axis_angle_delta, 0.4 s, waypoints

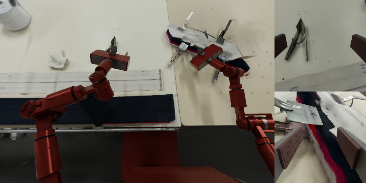R 758 -239 52, 83 33 -46, 52 -75 41, 50. L 630 246 185, 78 -9 -62, -18 -98 -9, 94. Camera 234 136 716, 30 0 -95, 1 -100 0

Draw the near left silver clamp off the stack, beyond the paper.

right position: 1.2 -2.0 -0.4; rotation: -0.99 0.03 0.17 7.2; gripper: 5.0
left position: 0.2 0.6 -0.4; rotation: 0.77 0.53 0.34 0.9; gripper: 9.4
